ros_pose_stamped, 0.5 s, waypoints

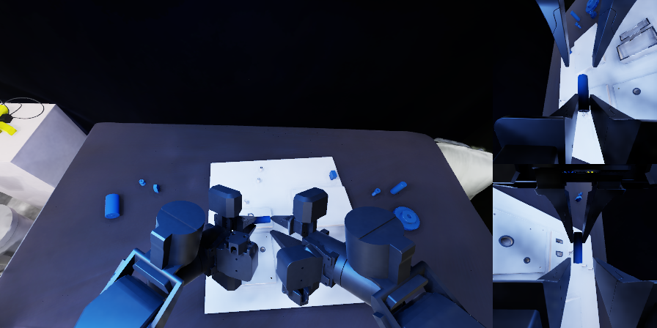R 308 -31 142, 56 64 -53, 68 0 73, 27. L 320 19 126, 56 -65 -52, -68 0 -73, 11. Camera 186 22 548, 55 2 -84, 1 -100 -1
right_pose: {position: {x: 0.3083, y: -0.0310, z: 0.1415}, orientation: {x: 0.514, y: 0.706, z: 0.485, w: 0.044}}
right_gripper: {position: 0.0274}
left_pose: {position: {x: 0.3204, y: 0.0188, z: 0.1258}, orientation: {x: -0.510, y: 0.707, z: -0.488, w: 0.041}}
left_gripper: {position: 0.0109}

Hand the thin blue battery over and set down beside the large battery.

right_pose: {position: {x: 0.3043, y: -0.0330, z: 0.1485}, orientation: {x: 0.516, y: 0.705, z: 0.484, w: 0.044}}
right_gripper: {position: 0.0277}
left_pose: {position: {x: 0.3188, y: 0.0222, z: 0.1297}, orientation: {x: -0.518, y: 0.703, z: -0.486, w: 0.041}}
left_gripper: {position: 0.0000}
